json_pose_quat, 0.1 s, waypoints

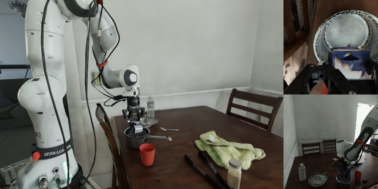R 426 16 129, -10 -14 -99, 96 -28 -6, 55. Camera -137 -623 498, 68 70 -22, 71 -71 -3
{"arm": {"position": [0.426, 0.016, 0.129], "rotation": [0.025, 0.797, 0.598, -0.083], "gripper": 0.055}}

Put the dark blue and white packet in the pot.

{"arm": {"position": [0.431, 0.020, 0.097], "rotation": [0.013, 0.799, 0.597, -0.066], "gripper": 0.016}}
